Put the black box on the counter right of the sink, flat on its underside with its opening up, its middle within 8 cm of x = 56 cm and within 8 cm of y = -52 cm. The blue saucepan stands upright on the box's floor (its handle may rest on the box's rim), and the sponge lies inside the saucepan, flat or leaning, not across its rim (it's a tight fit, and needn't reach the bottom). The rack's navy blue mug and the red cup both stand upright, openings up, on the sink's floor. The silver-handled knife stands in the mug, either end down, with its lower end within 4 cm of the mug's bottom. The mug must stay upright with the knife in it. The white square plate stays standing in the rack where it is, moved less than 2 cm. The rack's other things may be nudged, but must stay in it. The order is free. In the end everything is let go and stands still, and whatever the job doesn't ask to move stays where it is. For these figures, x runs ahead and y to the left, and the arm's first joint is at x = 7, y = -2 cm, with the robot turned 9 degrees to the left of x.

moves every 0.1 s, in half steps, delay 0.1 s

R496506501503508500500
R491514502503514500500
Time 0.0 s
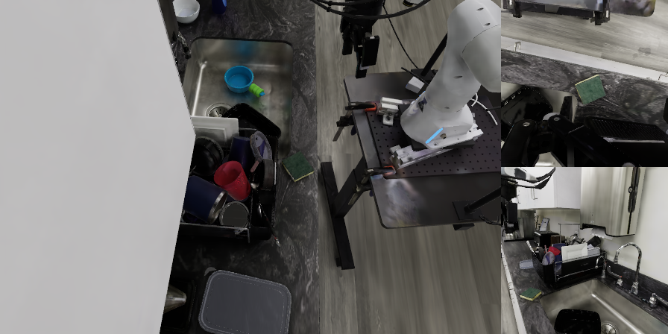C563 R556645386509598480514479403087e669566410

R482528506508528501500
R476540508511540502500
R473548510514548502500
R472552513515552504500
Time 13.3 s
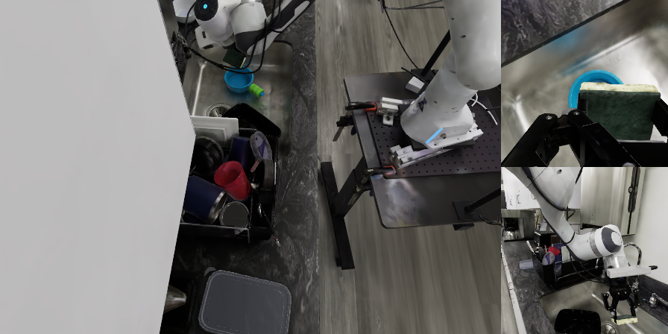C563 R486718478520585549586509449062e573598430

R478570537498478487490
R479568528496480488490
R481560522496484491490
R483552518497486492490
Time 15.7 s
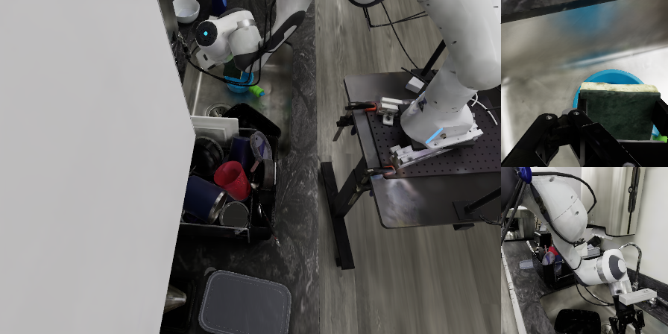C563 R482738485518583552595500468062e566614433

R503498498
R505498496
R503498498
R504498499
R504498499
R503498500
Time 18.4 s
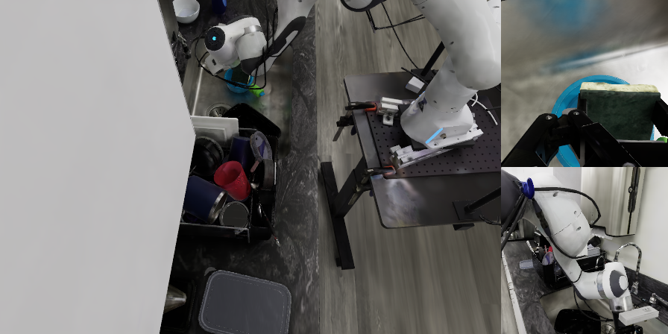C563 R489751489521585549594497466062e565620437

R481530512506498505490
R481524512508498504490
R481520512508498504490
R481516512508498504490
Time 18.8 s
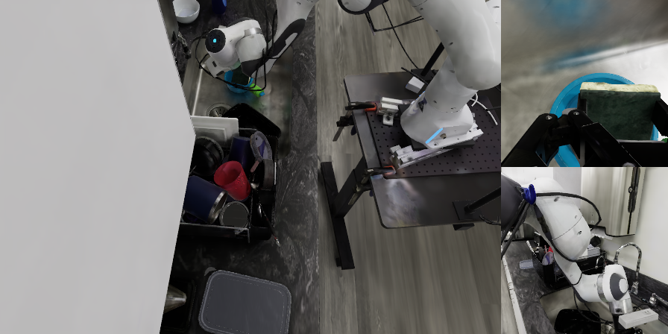C563 R489753489521585548594497466062e565621437

R481512512508496504490
R481510512508496504490
R483510510508496504490
R484510509505498504490
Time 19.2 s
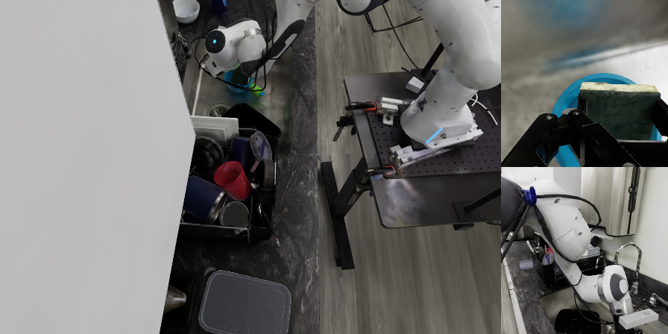C563 R488754490519584550594498467062e565623437

R489510506
R492506503
R497502502
hold
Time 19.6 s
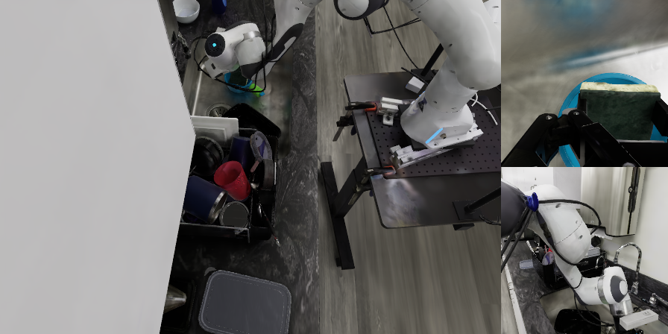C563 R486755491519584551594499467062e564624436

hold
R502496499
R503498498
R503498498
R503498498
R503498498
R503498498
R503498498
R503498498
R503498498
R503498498
R503498498
R503498498
R503498498
R503498498500500500525
R503498498500500500525
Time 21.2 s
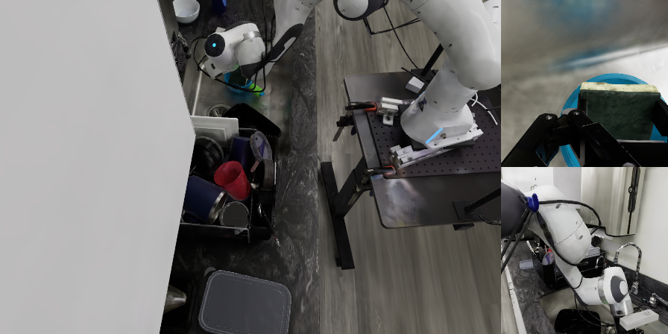C563 R486755491519584551594499467066e564624436

R502496499500500500525
R502496499500500500518
R500498500500500500509
hold
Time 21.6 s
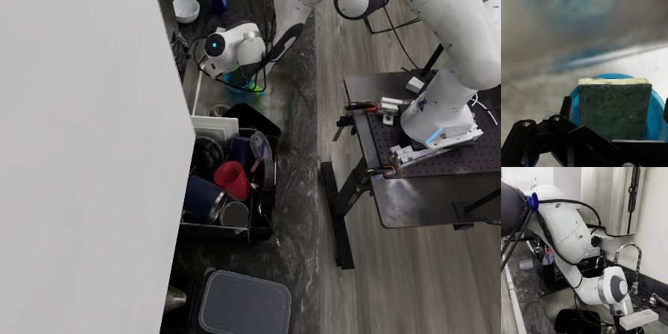C563 R487755491519584551594499467088e564624436

hold
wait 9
R500482500500506503500
R500464500498512504500
R502432496495524506493
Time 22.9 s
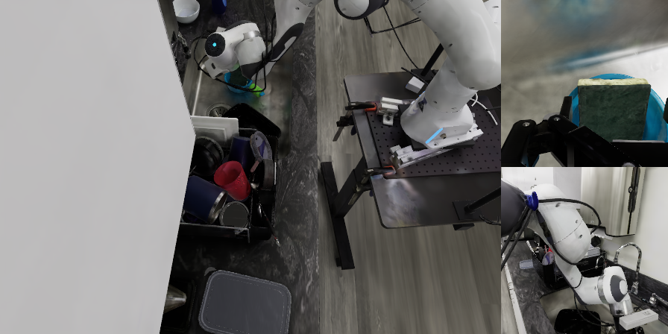C563 R486754491518584551594501466088e565622436

R510406490490534507493
R522410476487542510473
R532424463484548509479
R543454450483550510460
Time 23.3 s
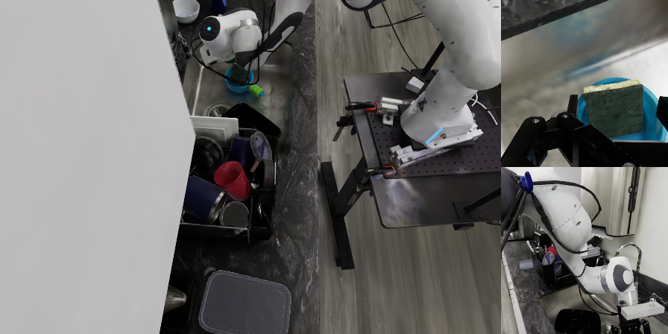C563 R485742489521587544586505450067e566616436

R547476442483552510468
R549492438483552510478
R549498438483554510488
R546496438483554510500
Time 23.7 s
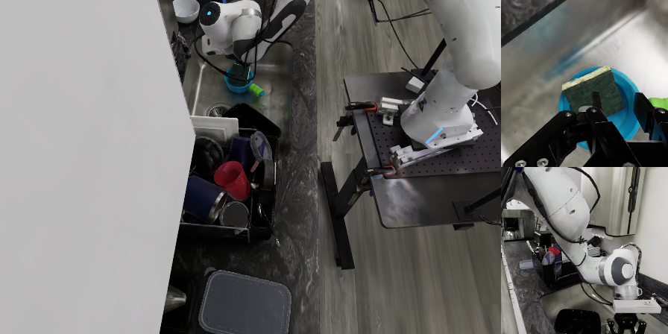C563 R490740482524592532570506429035e569610437

R544494439484552512500
R540494440482552513500
R537494440484552515500
R537494440484552515500
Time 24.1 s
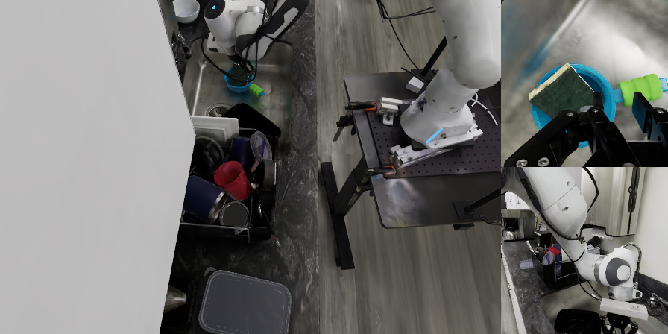C563 R495741474525595518548504413035e572606438

R537494440485552516500
R537492440485552516500
R537490440485550516500
R537490440484550515500
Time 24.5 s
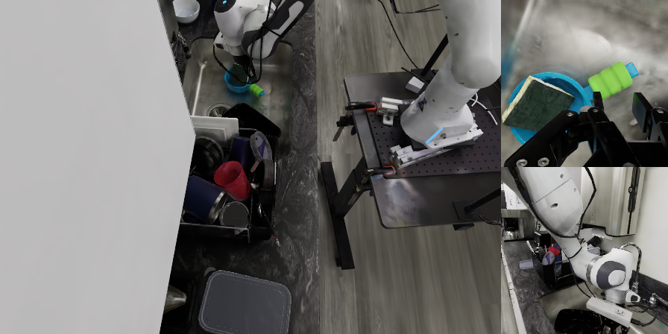C563 R500742465521598506524501403035e575601439

R537488440484550515500
R536488441484552515500
R536488441485552516500
R537488442485552516500
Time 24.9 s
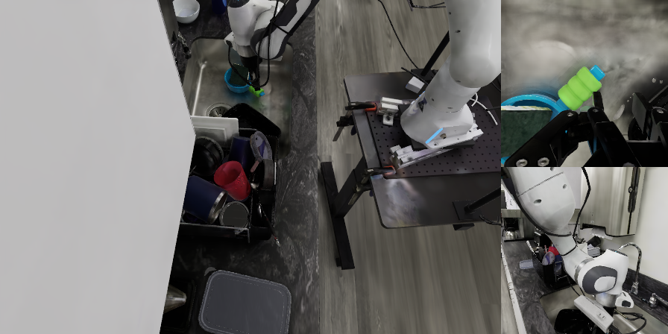C563 R504742457513599494498494400035e579596440

R537488442486552515500
R535486444486552515500
R535486444486550515500
R532484443486550515500
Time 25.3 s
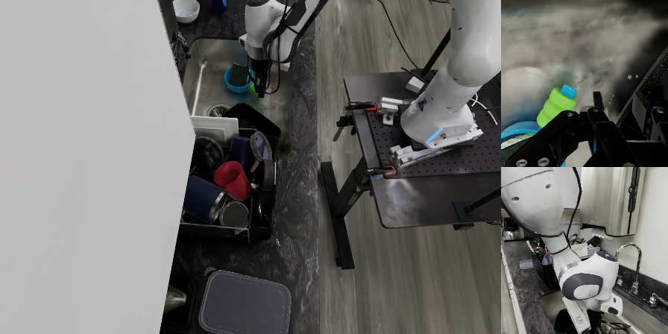C563 R509743448501599485470486406035e584592441

R534484445486550515500
R524484462490536510500
R523484468490534510500
R517484472490532510500
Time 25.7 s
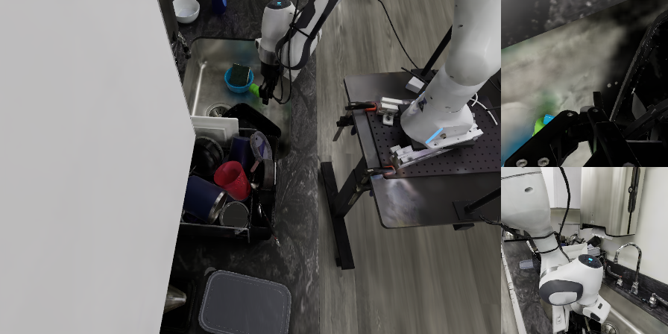C563 R513743442493598480455479413035e587589442

R514484472490530510500
R510486480493522508500
R508486484495518506500
R504486485496518505500
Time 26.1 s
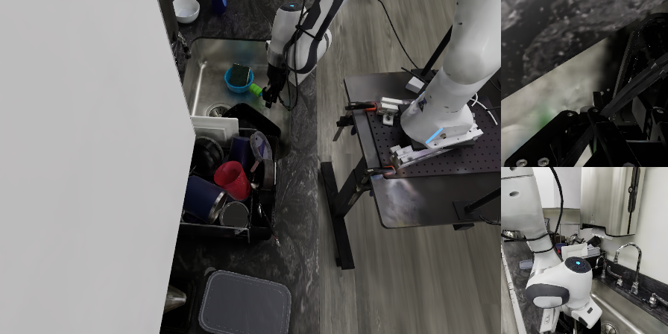C563 R516743438486597478445474421035e589588443

R504486485495518506500
R502486483495518506500
R504486485495518506500
R503486488495516506500
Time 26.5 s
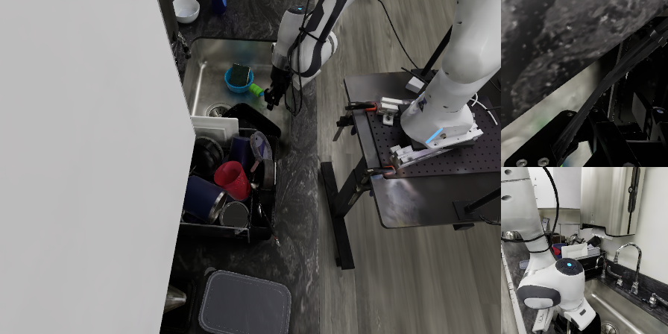C563 R517743435482596478439471426035e590588444

R500488493495512504500
R495488496497508502500
R491488502
R487488502
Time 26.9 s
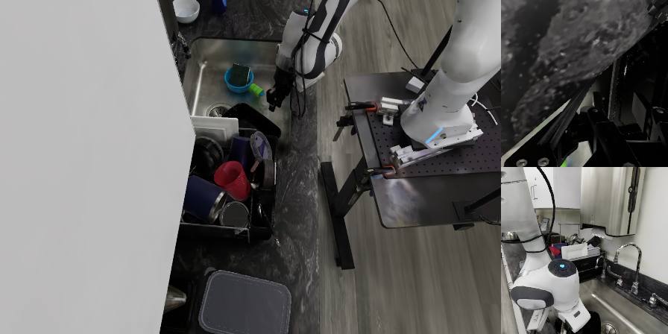C563 R519743434480595477436470429035e591588445

R487488502
R487488502
R490490503
R491492504
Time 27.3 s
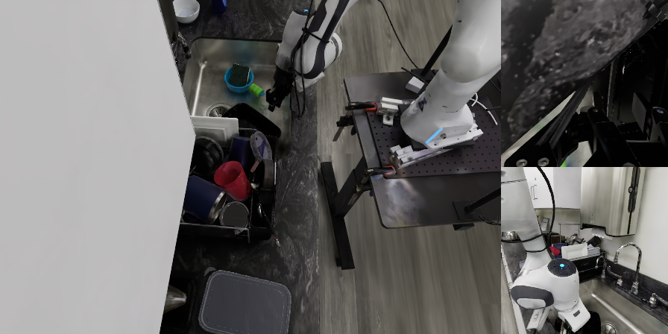C563 R518742433479595477435469430035e592587445

R494496505
R497498502
hold
hold
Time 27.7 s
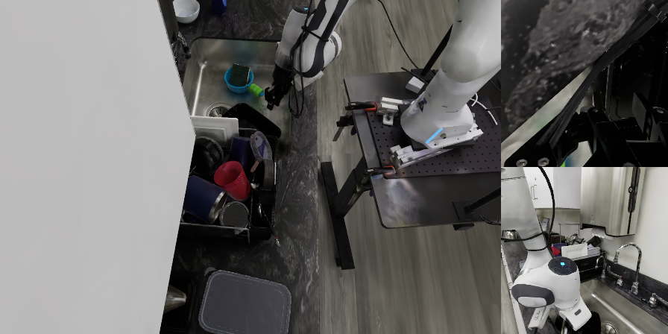C563 R517741434478595477435469431035e592587445

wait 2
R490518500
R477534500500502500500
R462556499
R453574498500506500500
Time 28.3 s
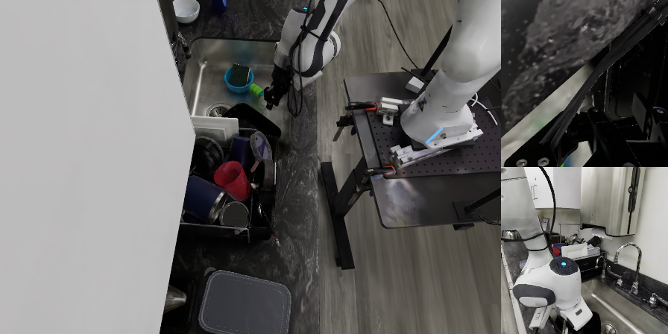C563 R515742434478595477435468431035e590589445

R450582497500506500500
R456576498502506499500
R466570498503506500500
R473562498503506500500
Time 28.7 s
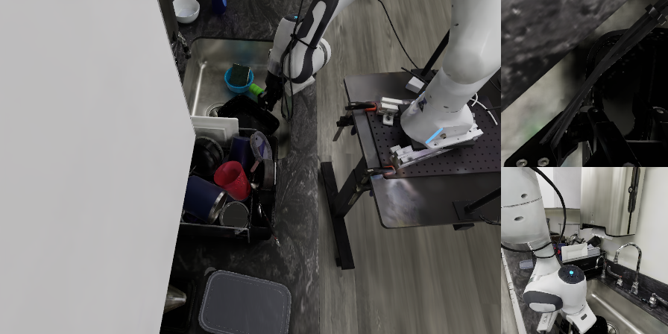C563 R510750433479595476435468431035e585595446

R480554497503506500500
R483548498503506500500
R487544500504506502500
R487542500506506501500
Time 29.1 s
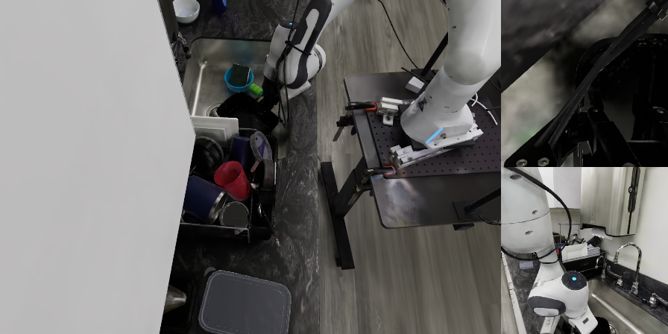C563 R508755433479595475434468432035e581600447

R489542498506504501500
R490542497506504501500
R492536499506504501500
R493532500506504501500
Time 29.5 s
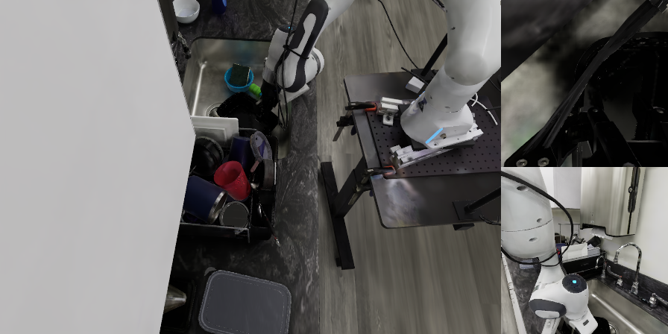C563 R507757432479595476434468432035e580602447

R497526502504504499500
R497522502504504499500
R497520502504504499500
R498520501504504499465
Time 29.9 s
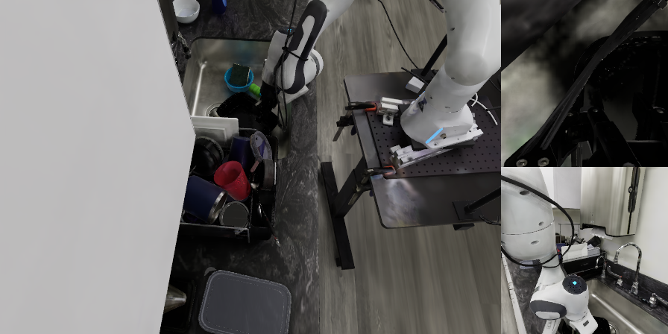C563 R507758432479595476434468432035e579604447

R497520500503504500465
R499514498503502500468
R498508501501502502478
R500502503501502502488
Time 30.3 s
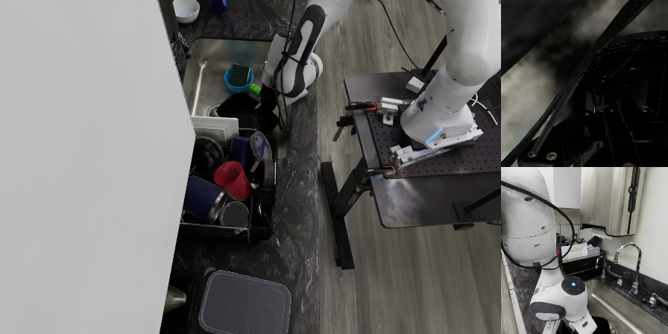C563 R507761432478595478433469433001e577605446

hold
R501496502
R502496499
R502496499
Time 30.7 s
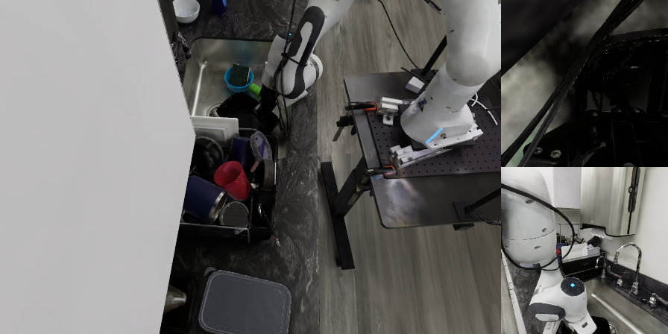C563 R506761432478595478433469433000e577606446

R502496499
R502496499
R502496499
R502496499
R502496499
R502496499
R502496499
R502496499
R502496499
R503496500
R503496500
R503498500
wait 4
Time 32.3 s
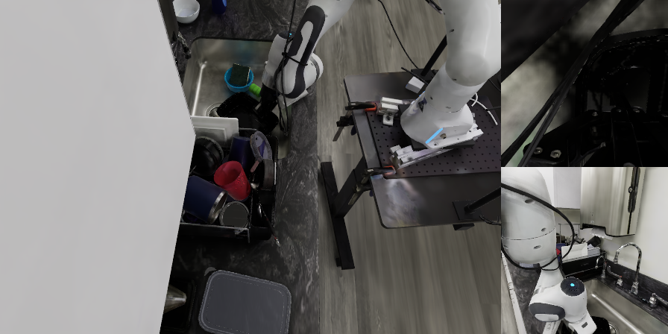C563 R507761432478595478433469433000e578605446

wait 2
R500482500
R500466500
R501434504499500498514
R503408510499498498508
R511418534498498497532
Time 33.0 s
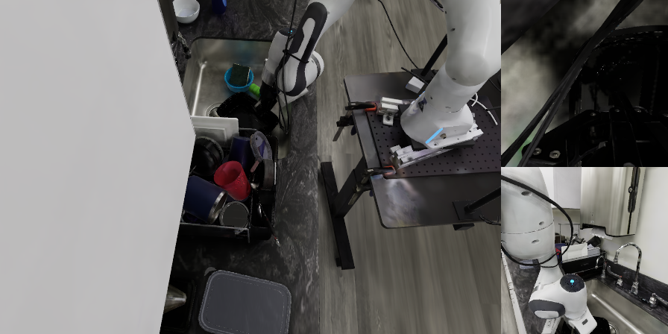C563 R506755433476595479433468433012e580601446

R517436552499500496523
R522462559499500496524
R518484541498498497514
R514496532498496497505
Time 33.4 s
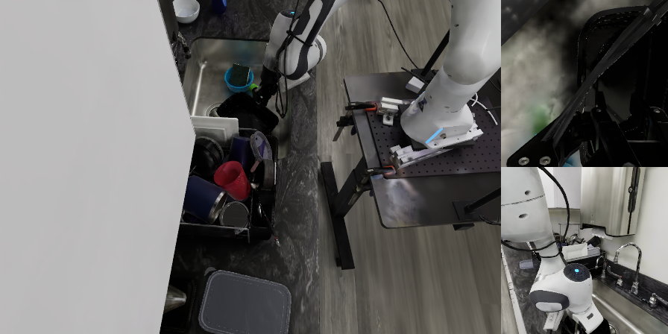C563 R507746441477595480431469434035e586594446

R508500524498494497500
R505500524498494497500
R501498524499494498500
R499498526499494498500
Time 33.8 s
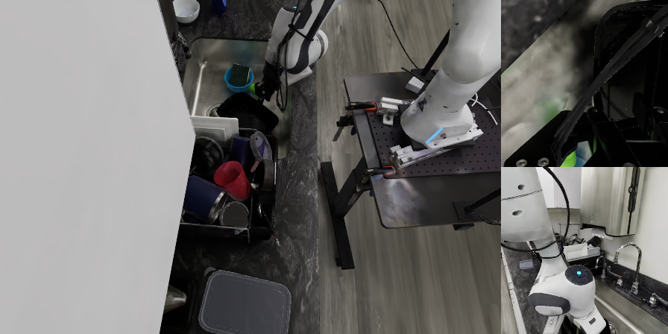C563 R509746445477595479431469434035e588593448

R496500525499494498500
R496500525497494500500
R496500525497494500500
R497502522499494498500
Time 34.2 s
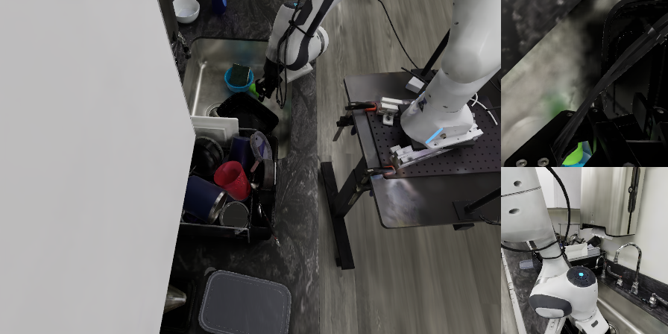C563 R510746448477595479431469435035e589593449

R494502515499494498500
R492502506499494498500
R492502503499494498500
R492502503499494498500
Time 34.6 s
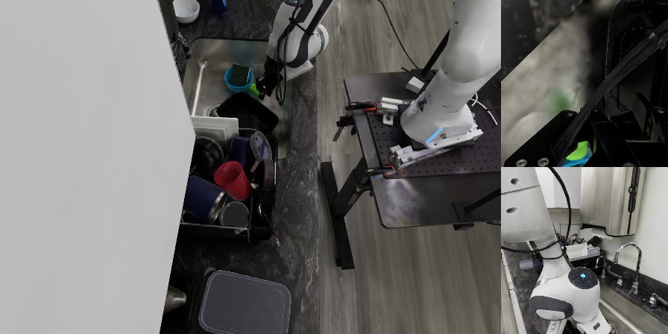C563 R510746449477595479431469435035e589593449

R492502503499494498500
R494504505
R495504504
R497506502
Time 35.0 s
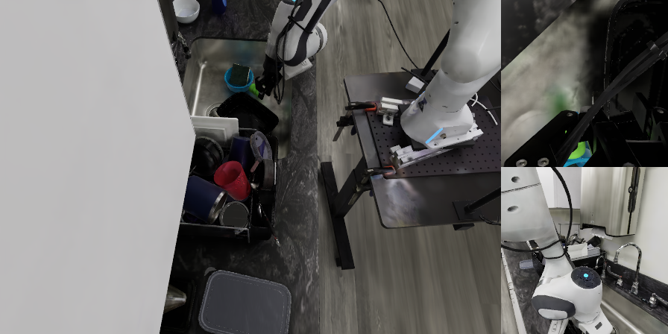C563 R509745449478595478432469433035e589593449

R497506500
R499506498
R498506497
R498504497
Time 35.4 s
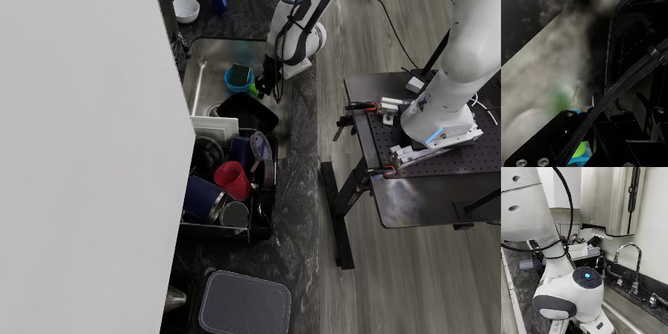C563 R509745450479595478433470432035e589593449

R497504500
hold
hold
hold
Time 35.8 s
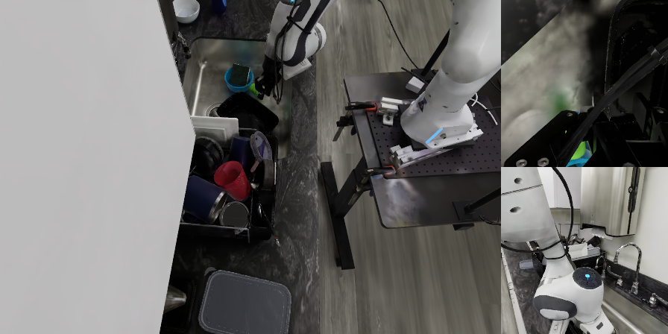C563 R509746449479595478433469433035e588594449

hold
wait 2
R498512497
R494524492
R490542490
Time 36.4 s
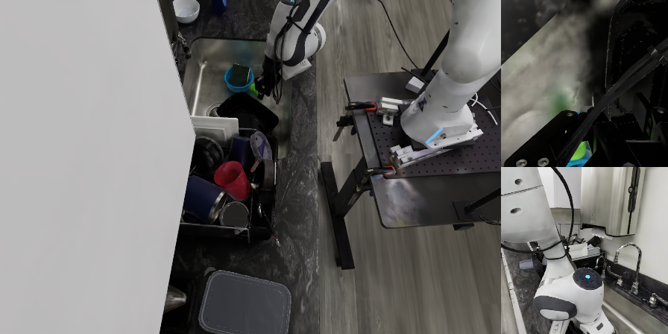C563 R509747449479595478432469433035e588595449

R486552488
R486556491
R485548494
R485540496
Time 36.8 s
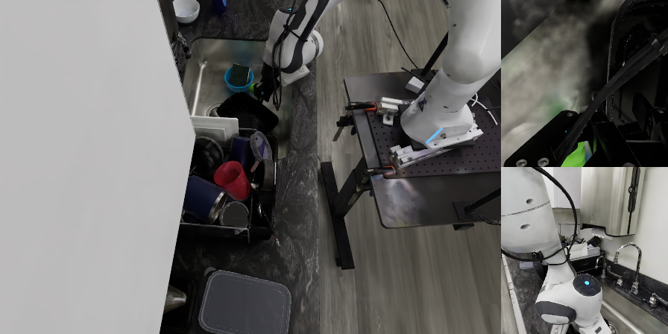C563 R508754447479595477432469433035e584599450

R487532500
R488526501
R490522500
R490520500
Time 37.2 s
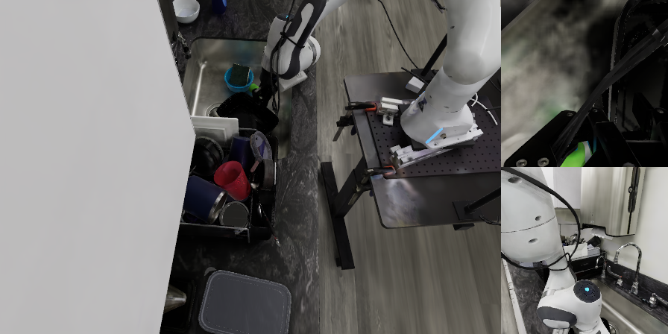C563 R507758446479595477432469433035e582604450

R492518499
R493518500
R494514502
R494510502
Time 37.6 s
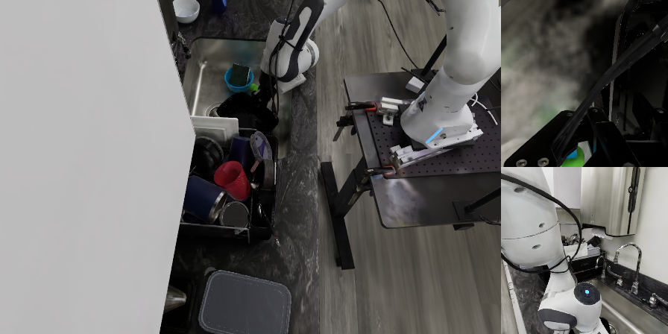C563 R506760446479595477432469433035e581605451

R495506504
R497502502
R497502502502500503465
R498500501502500503465
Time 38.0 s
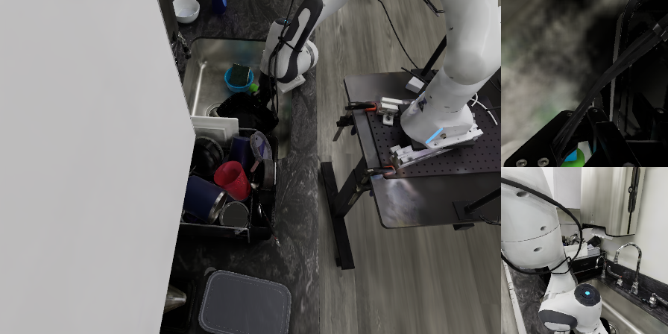C563 R506761446479595478432469433027e580606451

R500502500501500502468
R502500499500500500478
R502500499500500500488
R502500499500500500490
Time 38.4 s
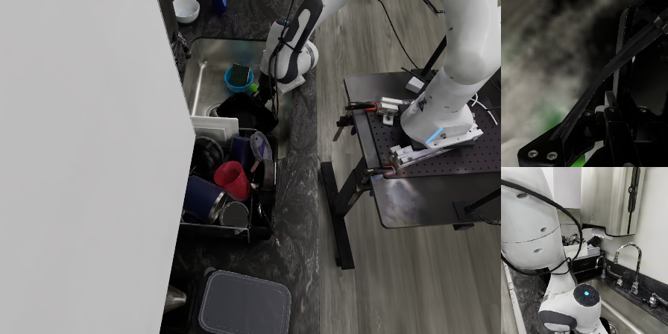C563 R505761446478595478432469433010e581605450

R502500499500500500490
R502500499500500500490
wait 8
R502482499
R502464499
R500426500500502500490
R500388503500504500490
R499354508499514498490
R504332512498520497490
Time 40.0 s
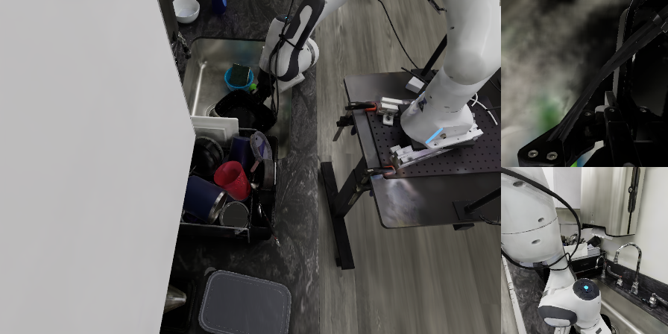C563 R503753447476595480433469433010e583600448

R511326522496532495490
R516326528496540495490
R526350541494546495490
R533374550494552495490
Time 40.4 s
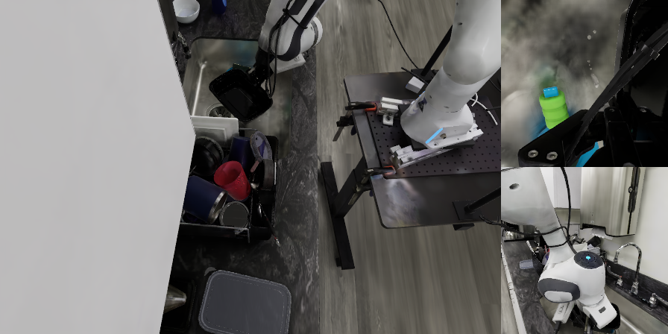C563 R501730452472595484423468445010e590586441

R538406561494554495490
R543430568495556496490
R543448570495556496490
R541458572495558496490
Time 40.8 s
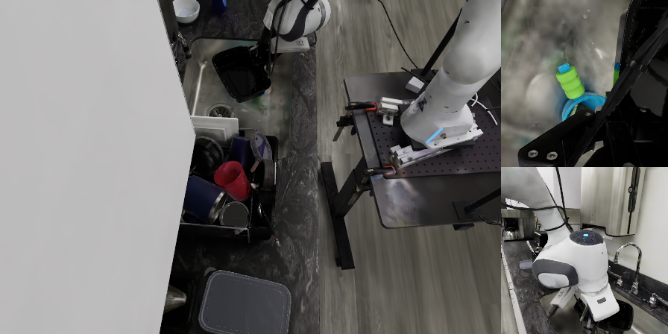C563 R506720464470595492410469471010e597578436

R535462574496558498490
R532462573497558500490
R528464571498558501490
R527466572498558501490
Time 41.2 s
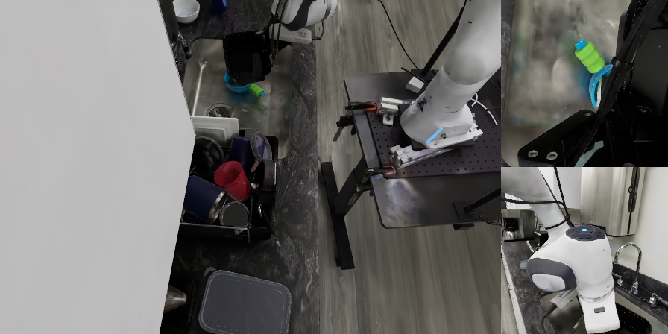C563 R511717475470595499405470493010e598576434

R527468572498558501490
R525470574498558501490
R524474575497558502490
R522478576497558502490
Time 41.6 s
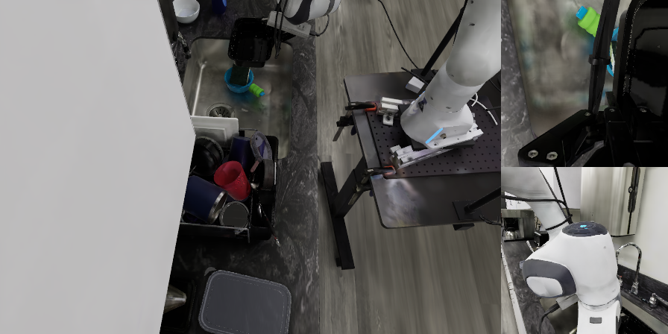C563 R516715487471595508407470520010e598575433

R519482578498556504490
R517486582498556504490
R515494584498556504490
R513502585500558503490
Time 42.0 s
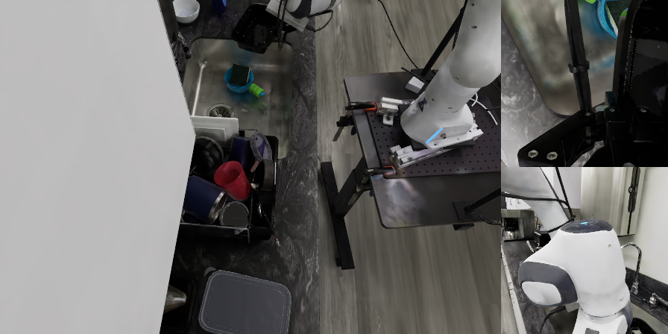C563 R522713500474595516417469547010e596576432

R509510583498554501490
R505512574498548501490
R501512564498540501490
R494508545498528501490
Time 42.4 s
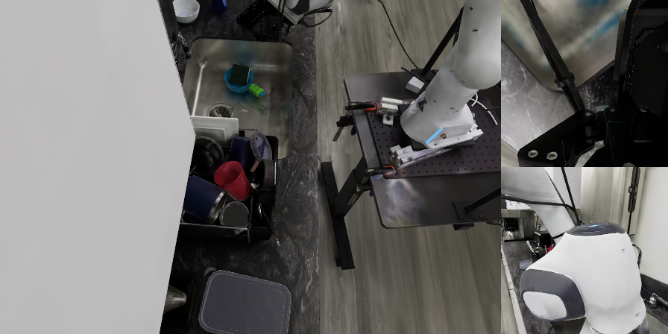C563 R525715509478595522429469563010e594578432

R493506538498524501490
R493504530497522502490
R494504529497520502490
R495504526497518502490
